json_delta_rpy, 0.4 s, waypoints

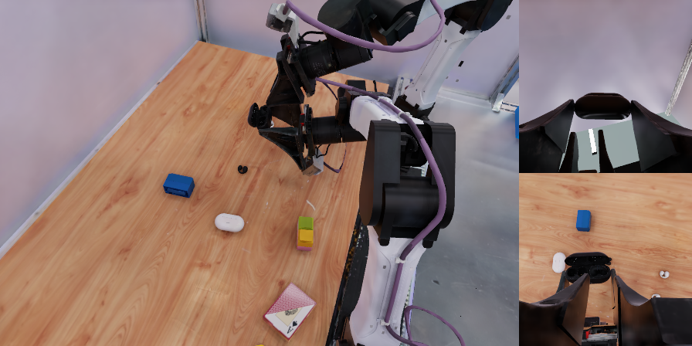R 299 -60 270, 85 18 -49, 20 -98 -3, 32. L 298 -37 212, 94 25 -25, -25 97 4, 68. Camera 128 441 700, 22 -57 -79, -93 -37 0

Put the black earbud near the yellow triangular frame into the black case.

{"right": {"position": {"x": 2.3, "y": 3.1, "z": 2.4}, "rotation": {"roll": 0.4, "pitch": -0.5, "yaw": 0.3}}, "left": {"grip": 0.58}}
